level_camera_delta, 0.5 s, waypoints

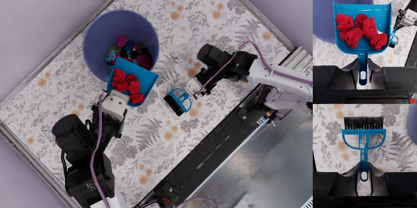R 147 874 98, -55 72 -43, -63 -2 77, 18. L -107 636 17, 32 62 72, 91 2 -42, 21. Camera 970, 0 100 4, 100 0 0

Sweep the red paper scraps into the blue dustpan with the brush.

R506517500494497504482 L472495570512489513479
